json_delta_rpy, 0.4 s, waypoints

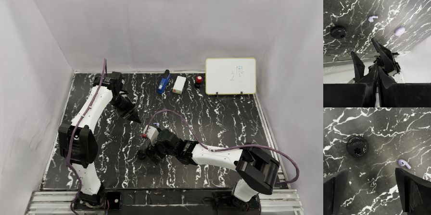R 216 65 79, 38 68 -63, 88 -47 2, 79. L 314 129 181, -4 -47 -88, 55 -75 37, 0. Camera -123 31 975, 53 -1 -84, -1 -100 0

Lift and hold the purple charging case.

{"right": {"position": {"x": 27.0, "y": -164.6, "z": 3.7}, "rotation": {"roll": -0.2, "pitch": 0.9, "yaw": -19.3}, "grip": 0.89}, "left": {"position": {"x": -14.1, "y": -32.3, "z": 25.0}, "rotation": {"roll": 1.2, "pitch": -21.5, "yaw": -26.1}}}
